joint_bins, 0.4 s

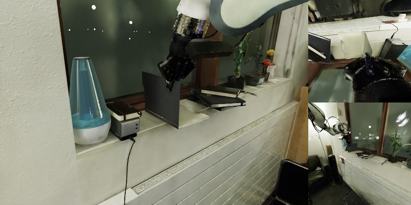R joints 11 28 13 -80 -20 127 38, 748 241 127, 37 -5 -93, 12 99 0, 4. Camera 317 683 278, 72 -62 -31, -65 -76 0

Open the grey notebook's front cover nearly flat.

124 124 128 122 130 131 124 1
